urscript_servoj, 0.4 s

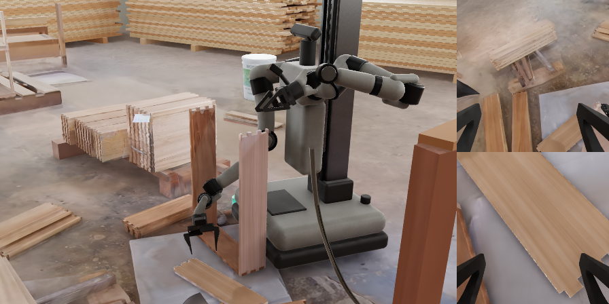R joints 13 -18 3 -68 -69 -4 -63, 418 54 70, 9 65 -76, 97 -24 -9, 90. L joints -151 120 -126 -140 79 41 12, 282 262 661, 91 -3 -41, -15 -95 -26, 90. Camera 939 1686 1087, -33 -88 -34, -93 36 0
servoj([0.2236, -0.3178, 0.0590, -1.1935, -1.2064, -0.0745, -1.0929]) # right
rq_move(1) # right
servoj([-2.6321, 2.0944, -2.1953, -2.4504, 1.3725, 0.7216, 0.2172]) # left
rq_move(1) # left

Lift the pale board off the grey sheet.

servoj([0.1960, -0.4087, 0.1004, -1.1278, -1.2412, 0.1158, -1.0416]) # right
rq_move(2) # right
rq_move(2) # left
